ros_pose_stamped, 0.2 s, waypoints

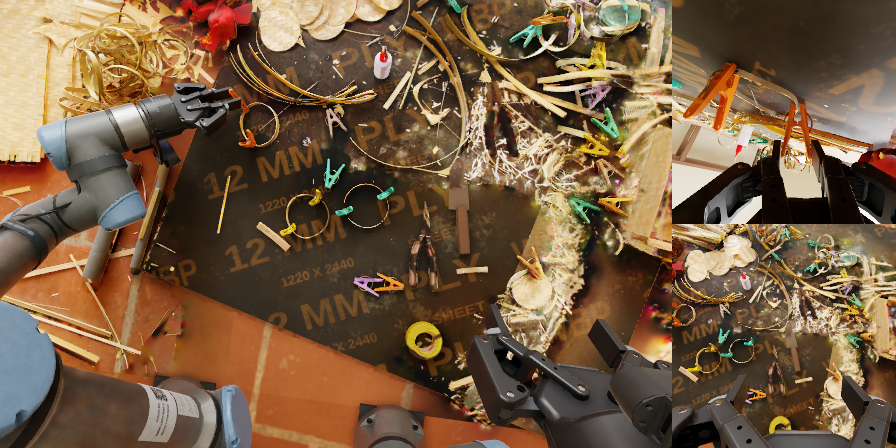R 374 -287 422, 48 -1 -88, -1 -100 1, 88. L 668 170 56, 50 -71 -50, 66 69 -31, 31. Camera 438 -109 763, 0 6 -100, 11 -99 -6
right_pose: {position: {x: 0.3739, y: -0.2871, z: 0.4216}, orientation: {x: 0.969, y: -0.003, z: 0.247, w: 0.005}}
right_gripper: {position: 0.0875}
left_pose: {position: {x: 0.6680, y: 0.1696, z: 0.0560}, orientation: {x: 0.250, y: 0.830, z: -0.307, w: 0.393}}
left_gripper: {position: 0.0312}

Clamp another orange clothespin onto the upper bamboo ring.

right_gripper: {position: 0.0876}
left_pose: {position: {x: 0.6678, y: 0.1691, z: 0.0552}, orientation: {x: 0.248, y: 0.829, z: -0.311, w: 0.394}}
left_gripper: {position: 0.0499}
